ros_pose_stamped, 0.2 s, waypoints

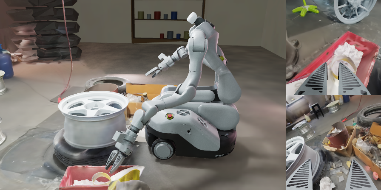R 350 -280 494, 78 -3 -63, -32 -87 -36, 119. L 456 662 221, 46 51 -73, 75 -66 1, 35. Camera 109 1775 1073, 14 -93 -34, -99 -15 0
right_pose: {position: {x: 0.3499, y: -0.2800, z: 0.4939}, orientation: {x: -0.871, y: 0.232, z: -0.421, w: 0.096}}
right_gripper: {position: 0.1186}
left_pose: {position: {x: 0.4559, y: 0.6615, z: 0.2207}, orientation: {x: -0.847, y: -0.384, z: -0.337, w: 0.147}}
left_gripper: {position: 0.0347}

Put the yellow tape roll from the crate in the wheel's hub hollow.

left_pose: {position: {x: 0.4575, y: 0.6663, z: 0.2150}, orientation: {x: -0.846, y: -0.388, z: -0.333, w: 0.150}}
left_gripper: {position: 0.0366}
